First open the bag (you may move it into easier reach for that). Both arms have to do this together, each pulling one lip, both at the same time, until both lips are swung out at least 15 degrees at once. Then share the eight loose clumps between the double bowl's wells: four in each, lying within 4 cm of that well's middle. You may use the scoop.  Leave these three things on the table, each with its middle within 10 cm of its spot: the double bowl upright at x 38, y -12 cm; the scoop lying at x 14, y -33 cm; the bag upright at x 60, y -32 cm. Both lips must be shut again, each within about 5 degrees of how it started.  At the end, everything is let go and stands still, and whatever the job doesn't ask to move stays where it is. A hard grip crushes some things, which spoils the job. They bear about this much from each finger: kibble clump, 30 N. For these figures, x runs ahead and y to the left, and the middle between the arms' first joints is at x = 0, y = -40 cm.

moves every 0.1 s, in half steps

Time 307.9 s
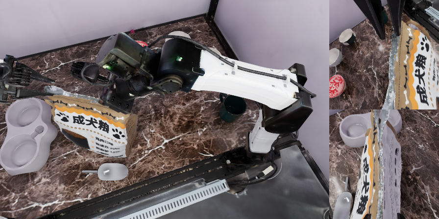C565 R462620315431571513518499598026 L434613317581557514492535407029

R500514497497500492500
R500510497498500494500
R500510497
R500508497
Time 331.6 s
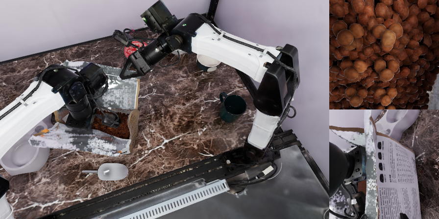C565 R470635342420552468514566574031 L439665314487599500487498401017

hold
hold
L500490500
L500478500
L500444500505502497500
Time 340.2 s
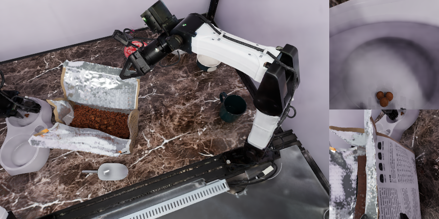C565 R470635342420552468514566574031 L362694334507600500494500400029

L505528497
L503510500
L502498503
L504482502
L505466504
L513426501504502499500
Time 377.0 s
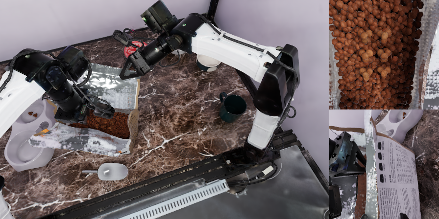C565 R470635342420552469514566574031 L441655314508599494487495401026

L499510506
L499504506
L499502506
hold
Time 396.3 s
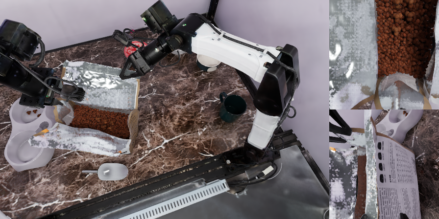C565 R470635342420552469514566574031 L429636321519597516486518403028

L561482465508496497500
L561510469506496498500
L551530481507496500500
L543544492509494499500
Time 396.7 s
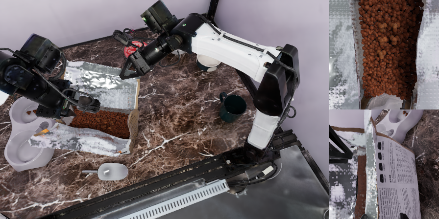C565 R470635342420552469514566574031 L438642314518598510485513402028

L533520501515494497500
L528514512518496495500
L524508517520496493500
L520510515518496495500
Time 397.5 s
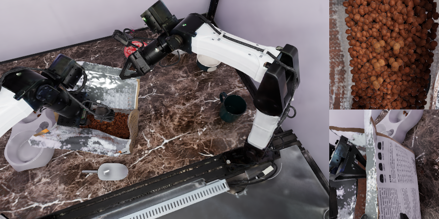C565 R470635342420552469514566574031 L444656315518598511487514402028

L511488509515500497500
L511490509515500497500
L510492508513500498500
L510492508512500496500
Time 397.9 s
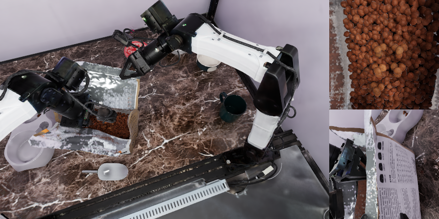C565 R470635342420552469514566574031 L444659316518598512487515402028

L509486509512500496500
L507482507512500496500
L506478505510500498500
L507478503510500498500
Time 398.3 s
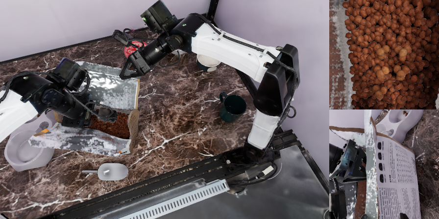C565 R470635342420552469514566574031 L445659316519597513487516402028

L506478501510500498500
L506478501510500498500
L504478502509500499500
L501478502509500499500
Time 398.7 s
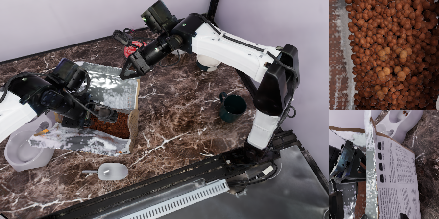C565 R470635342420552469514566574031 L445658316519597516487518403028

L500486503
L500492503
hold
hold
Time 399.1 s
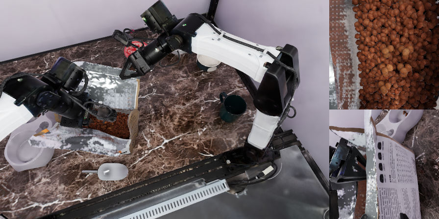C565 R470635342420552469514566574031 L445656317520596518487521403028

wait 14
L505518504497498510500
L509530506498496518500
L507532507497496520500
L505532511498496514500
L498522514500496507500
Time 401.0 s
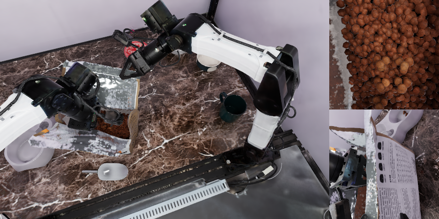C565 R470635342420552469514566574031 L447661316513598516486518403028

L495516518
L499518516
L499524516
L496526512
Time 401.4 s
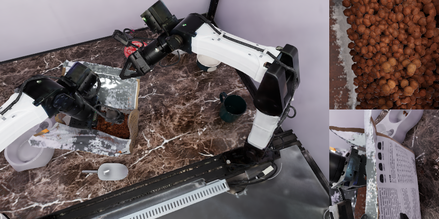C565 R470635342420552469514566574031 L448662318513597518486520403028

L496528508
L493528505
L493528505
L493530505
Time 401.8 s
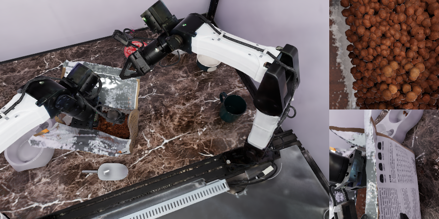C565 R470635342420552469514566574031 L448663318513597518486520403028

L493526505
L492524503
L492520503498498504495
L492518503498498504495
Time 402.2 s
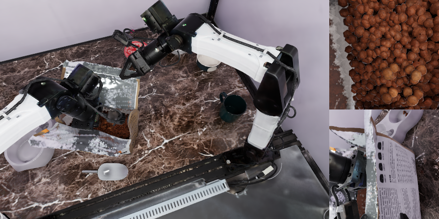C565 R470635342420552469514566574031 L448665318513597518486520403025

L492516503498498504495
L492516503498498504495
L493516500498498504495
L493512500497498502495
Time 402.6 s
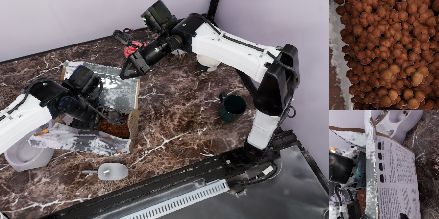C565 R470635342420552469514566574031 L448665319512598518486520403019

L494508502497498502495
L494508502497498502495
L496508501497498502495
L496508501497498502495
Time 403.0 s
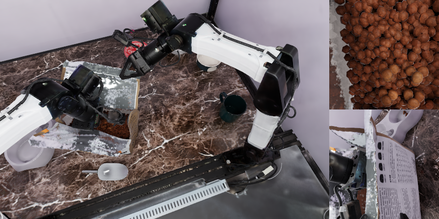C565 R470635342420552469514566574031 L448666319512598518486520403017

L497506500498500501508
L497508500
L497508500
L497506500
L497506500
L499506498
L499506498
L499506498
L497506500
L496496498
L494484499
L491450494
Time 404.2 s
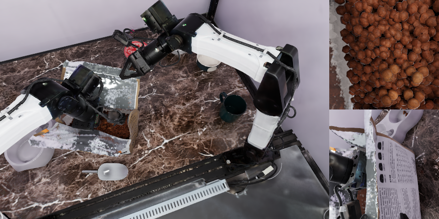C565 R470635342420552469514566574031 L448666319512598518486520403018

L487414492
L476374487
L468342483505500497500
L447338481509500496500
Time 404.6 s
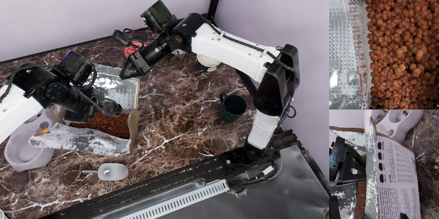C565 R470635342420552469514566574031 L446651320513597520488522403018

L428348477508502497500
L410382480506504498500
L405402486505506497500
L416428486503508498500
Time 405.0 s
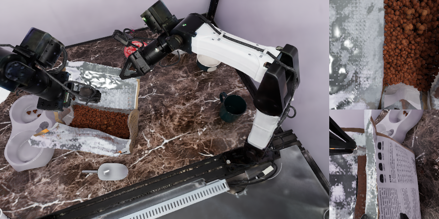C565 R470635342420552469514566574031 L433639322510597522492523403018

L423448488502510496500
L429464493502512496500
L427478497501512494500
L451476493501512494500
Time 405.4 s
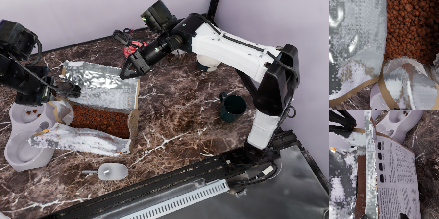C565 R470635342420552469514566574031 L420638325509597520493521402018

L449488494499512496500
L451498496498512497500
L441508503495512496500
L451506500495510496500
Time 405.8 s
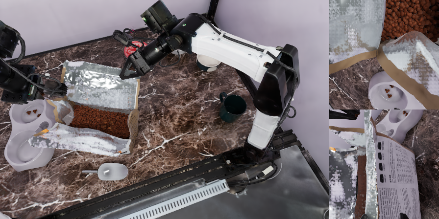C565 R470635342420552469514566574031 L409640327508598518493519402018

L450514506495510496500
L453518506495510496500
L445524509495510496500
L459514507498508497500
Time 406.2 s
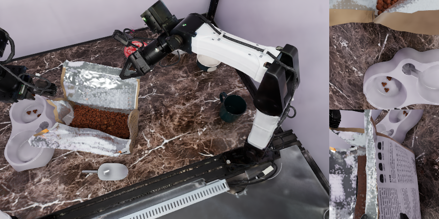C565 R470635342420552469514566574031 L399645328507599513494513401018

L463524509498510497500
L466532511499510496500
L460544513497510495500
L469532512499508496500
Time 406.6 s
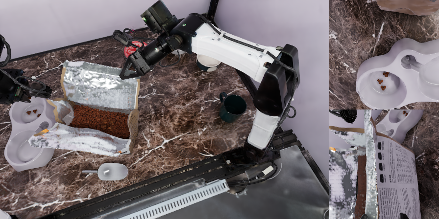C565 R470635342420552469514566574031 L392653330506600508493508401018

L467534516501508494500
L472538515502508496500
L468548517501508494500
L476538514501508494500
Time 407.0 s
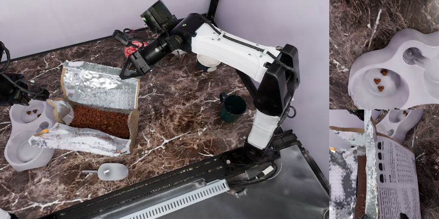C565 R470635342420552469514566574031 L385662331506600504493504400018

L471540518501506494500
L469540519502508496500
L465548520500508497500
L474538516500508497500
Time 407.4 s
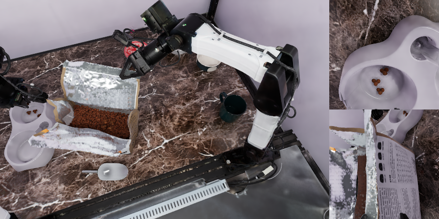C565 R470635342420552469514566574031 L379672334506600501494501400018

L473534514500506497500
L475524513500506497500
L475522513502506499500
L478520511502506499500
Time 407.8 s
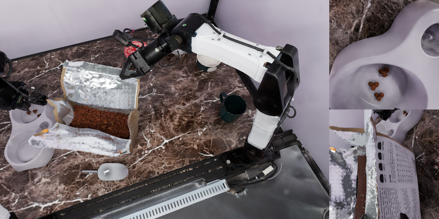C565 R470635342420552469514566574031 L375680335507600497494498400018

L482510513504506499500
L485498510504506499500
L488496511504506499500
L490496510504506499500
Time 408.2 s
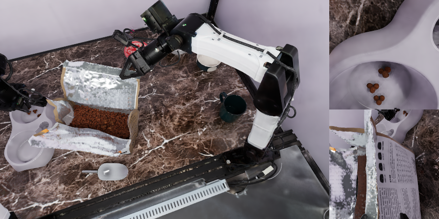C565 R470635342420552469514566574031 L373684335507600496494496400018

L488494511504506499500
L489488512506506501500
L488488511506506501500
L490484514507506500500
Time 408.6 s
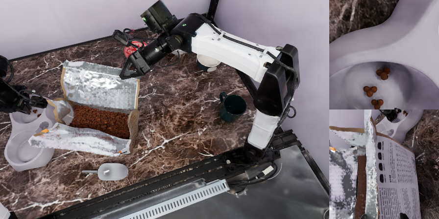C565 R470635342420552469514566574031 L371687335507600494494494400018

L493478515507506500500
L495474513509506499500
L498470514510506500500
L499468513510506500500
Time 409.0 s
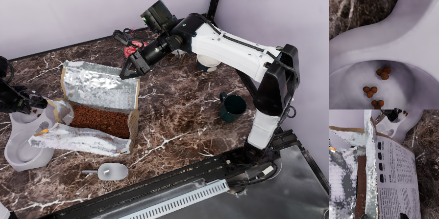C565 R470635342420552469514566574031 L371688335507600494493494400018

L499468513510504500500
L498470511507504500500
L499472508507502500500
L501476504
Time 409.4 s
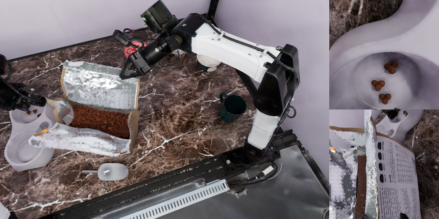C565 R470635342420552469514566574031 L370686338506600497492498400018

L504486495
L505486494
L504488495
L504488495
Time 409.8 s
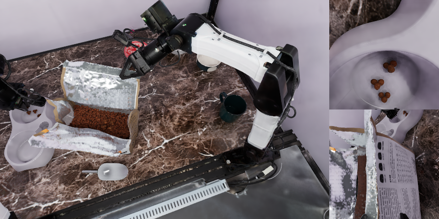C565 R470635342420552469514566574031 L370685337506600497491498400018

L503492498
L503498498
hold
L502504499
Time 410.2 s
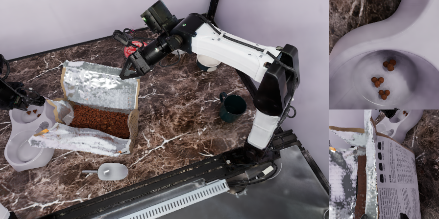C565 R470635342420552469514566574031 L370683337507600498491498400018

L502504499
L502504499
L500504497
L499504498
L499504498
L500504500
L499504498
L499504498
L499504498
L497518492
L494532487
L492546481
L488544489
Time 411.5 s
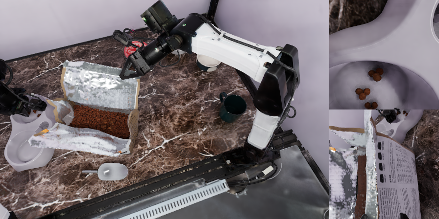C565 R470635342420552469514566574031 L370689332508599492493493401018

L489540505510502503500
L492538520512504504500
L494532526512504504500
L496530522511504502500
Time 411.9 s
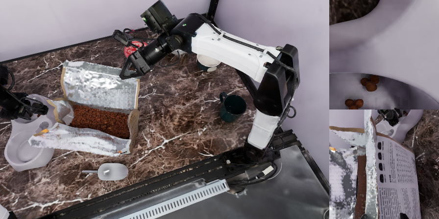C565 R470635342420552469514566574031 L369694332508600495493495400018

L496524515508504501500
L498520511506504501500
L498514511504504502500
L500510510
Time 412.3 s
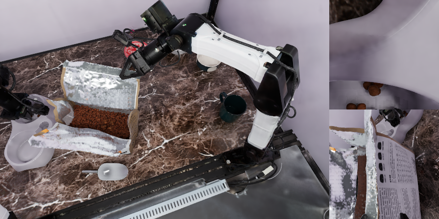C565 R470635342420552469514566574031 L369696333507600496493497400018

L499510508503504500514
L499510508503504500511
L497510507503504500507
L501510504
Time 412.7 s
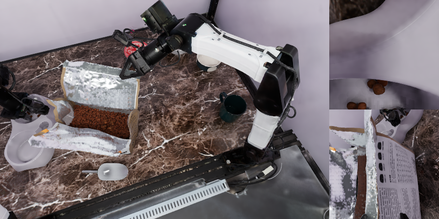C565 R470635342420552469514566574031 L369696334507600498492499400029

L500510500
L500508497
L502492496
L505474497
L511432495
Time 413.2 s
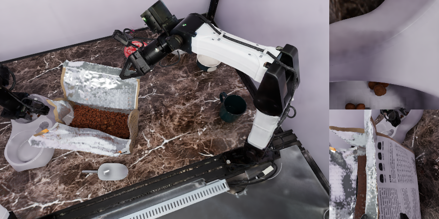C565 R470635342420552469514566574031 L369696334507600498491499400029

L517392493500500497500
L530350494507500495500
L544324489511500495500
L544354486511500495500
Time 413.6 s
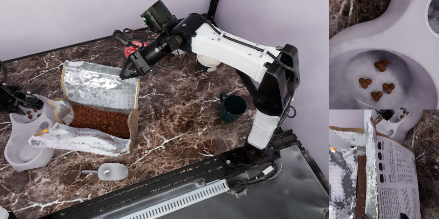C565 R470635342420552469514566574031 L370681334508600501490501400029

L543388484508500494500
L536428482
L527456486
L520462493
